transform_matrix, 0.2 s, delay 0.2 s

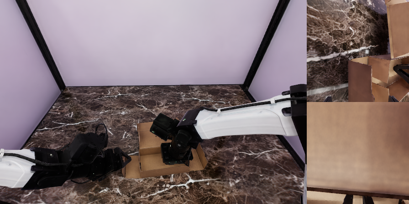R 228 -64 17, 18 10 -98, 13 -99 -8, 14. L 198 121 51, 44 -54 -71, 9 -76 64, 65. Camera -87 1 580, 76 0 -65, 0 -100 -1
right matrix: 0.976 0.126 0.177 0.228 0.108 -0.989 0.103 -0.064 0.188 -0.082 -0.979 0.017; gripper: 0.014
left matrix: 0.891 0.095 0.444 0.198 0.351 -0.763 -0.543 0.121 0.287 0.639 -0.713 0.051; gripper: 0.065

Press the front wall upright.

right matrix: 0.966 0.121 0.230 0.237 0.091 -0.986 0.136 -0.055 0.243 -0.111 -0.964 0.012; gripper: 0.000
left matrix: 0.889 0.088 0.449 0.201 0.365 -0.730 -0.578 0.116 0.276 0.678 -0.681 0.061; gripper: 0.066
